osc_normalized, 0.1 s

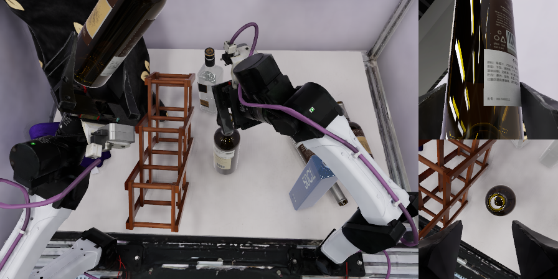R 267 -35 346, 57 43 -70, 47 -87 -15, 59. L 241 183 583, 53 -50 68, 26 -67 -70, 74. Camera -120 -7 981, 45 3 -89, 2 -100 -2

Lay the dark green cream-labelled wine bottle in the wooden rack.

[0.006, 0.020, 0.019, 0.033, -0.008, 0.000, -0.39, -0.002, 0.004, 0.006, -0.006, 0.001, 0.002, 0.22]
